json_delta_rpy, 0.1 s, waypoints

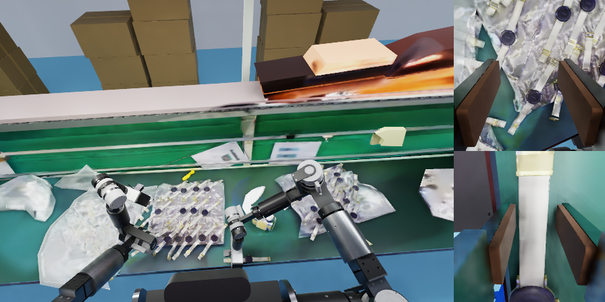R 282 -77 15, -1 6 -100, 100 -6 -1, 24. L 480 312 272, 29 -15 -95, -44 -90 1, 35. Camera -58 -39 1146, 68 -3 -73, -7 -100 -2

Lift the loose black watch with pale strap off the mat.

{"right": {"position": {"x": -1.0, "y": 0.6, "z": -0.9}, "rotation": {"roll": -0.2, "pitch": -0.1, "yaw": -0.4}, "grip": 0.32}, "left": {"rotation": {"roll": 0.0, "pitch": 0.1, "yaw": 0.1}, "grip": 0.46}}
